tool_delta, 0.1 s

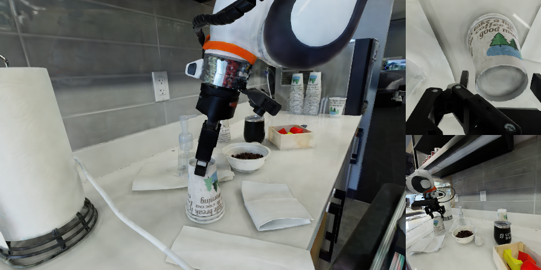R -11 185 383, -27 96 4, -14 0 -99, 77. Camera 302, -2 30 96, 100 6 0

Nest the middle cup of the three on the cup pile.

R504501510500500500489
